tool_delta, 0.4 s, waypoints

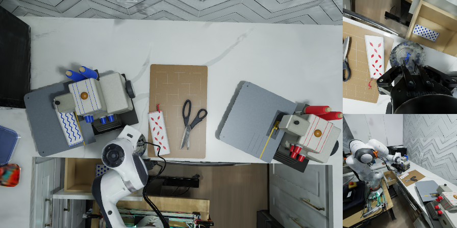R -172 1096 -97, -1 100 0, -96 0 -28, 27. Camera 1147, 0 100 3, 100 0 0

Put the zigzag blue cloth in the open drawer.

R496511443500501500557
